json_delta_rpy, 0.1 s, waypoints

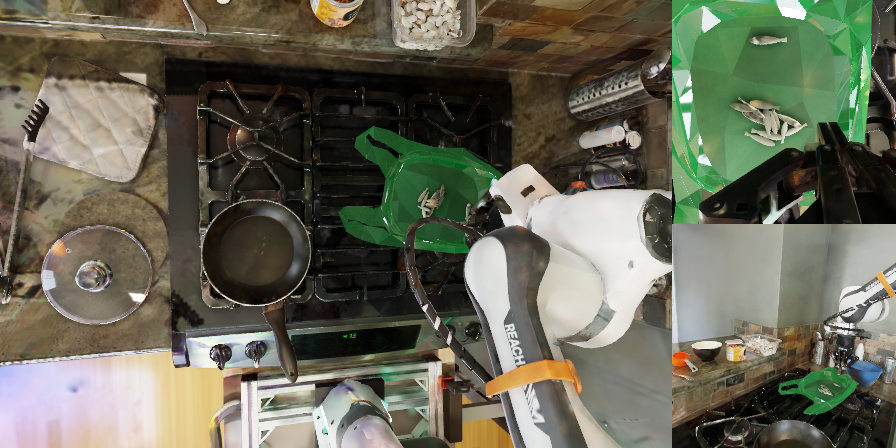R 438 -170 164, -1 0 -100, -98 21 1, 4. Camera 452 209 770, -1 -21 -98, 0 -98 21

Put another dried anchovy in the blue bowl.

{"arm": {"position": {"x": 0.4, "y": 2.1, "z": 1.1}, "rotation": {"roll": 0.0, "pitch": -0.5, "yaw": 0.8}, "grip": 0.00}}
